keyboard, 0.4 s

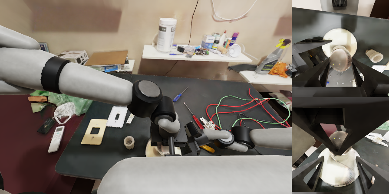R 94 450 177, -94 26 -20, -21 -1 98, 89. L 67 409 173, -1 100 1, -100 -1 1, 57. Base. Camera 487, 0 71 70, 100 0 0

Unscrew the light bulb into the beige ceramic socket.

R> a1 w1 L> r2 s2 q17 x11
